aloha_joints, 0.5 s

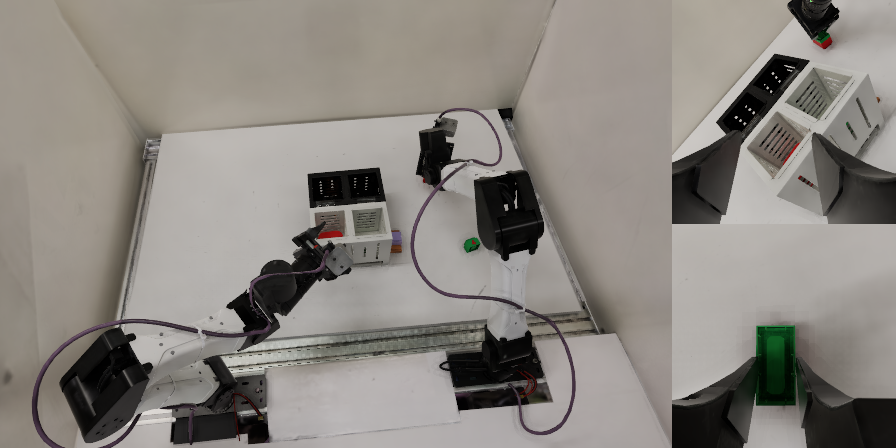R joints 8 124 83 1 23 18, 554 -279 45, 75 -28 -59, -34 -94 1, 31. L joints -56 64 25 37 -13 30, 253 31 217, 73 -68 -2, -60 -62 -51, 62. Camera -184 49 966, 53 -3 -85, -10 -100 -2
[-0.976, 1.116, 0.443, 0.647, -0.229, 0.523, 0.71, 0.146, 2.172, 1.448, 0.021, 0.406, 0.306, 0.36]

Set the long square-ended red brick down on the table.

[-0.976, 1.116, 0.443, 0.647, -0.229, 0.523, 0.73, 0.186, 2.029, 1.708, -0.594, 0.256, 0.499, 0.24]
